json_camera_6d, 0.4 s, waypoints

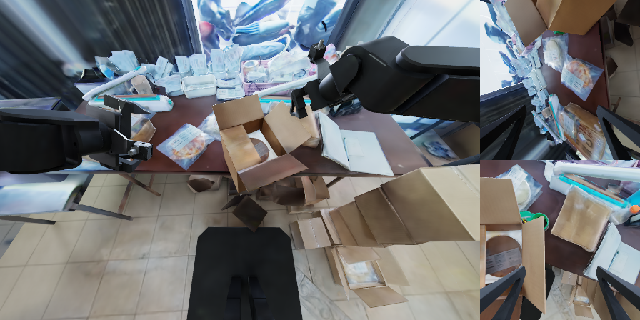R 197 -153 404, -7 5 100, 94 -34 8, 100. L -233 -62 343, 23 -23 94, -24 93 29, 99. Base. Camera 565, 0 -50 -87
{"right": {"position": [0.197, -0.153, 0.404], "rotation": [-0.344, -0.939, 0.021, 0.936, -0.341, 0.085], "gripper": 0.100}, "left": {"position": [-0.233, -0.062, 0.343], "rotation": [0.942, 0.294, -0.162, -0.240, 0.928, 0.285], "gripper": 0.099}, "base": [0.000, 0.000, 0.000]}

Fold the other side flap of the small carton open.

{"right": {"position": [0.146, -0.167, 0.354], "rotation": [-0.250, -0.968, 0.003, 0.935, -0.240, 0.260], "gripper": 0.100}, "left": {"position": [-0.233, -0.062, 0.343], "rotation": [0.942, 0.295, -0.162, -0.242, 0.928, 0.283], "gripper": 0.099}, "base": [0.000, 0.000, 0.000]}
